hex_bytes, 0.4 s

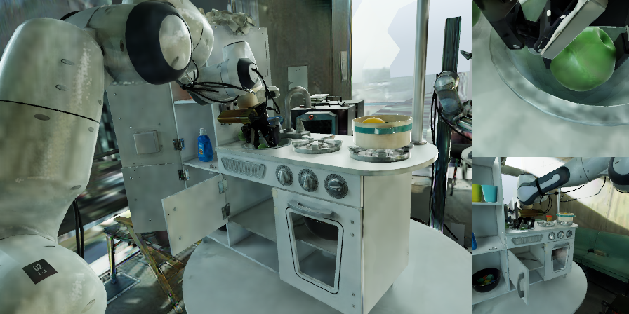R 75 234 937, 20 97 17, 67 -1 -74, 63. Camera 204, -3 24 97, 99 10 0

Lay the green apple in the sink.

8038037F57F47F6801267
